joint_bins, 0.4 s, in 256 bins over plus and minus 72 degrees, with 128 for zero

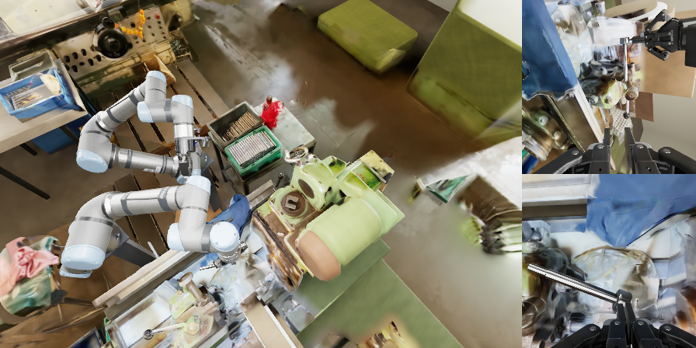R joints -51 -124 -36 -112 89 -127, 626 28 543, -1 -3 -100, 24 97 -3, 6. L joints -40 -35 -114 -131 30 6, 319 112 627, 61 -62 -49, 38 -31 87, 18. Camera 836 -38 1599, -31 33 -89, 75 66 -1

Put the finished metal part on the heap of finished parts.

128 153 95 139 142 144 0 114 126 117 149 120 120 103
